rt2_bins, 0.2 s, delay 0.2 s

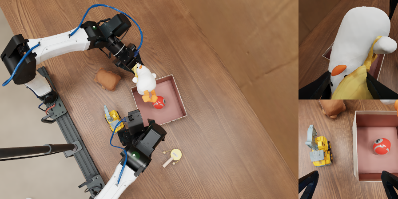R 273 -59 166, 14 52 -84, 98 -20 4, 92. L 384 125 192, 31 -81 -50, -95 -29 -11, 40. Camera 282 -126 1129, 8 14 -99, 87 -49 1

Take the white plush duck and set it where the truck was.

0 121 130 124 129 128 131 0 132 139 121 127 130 132 255
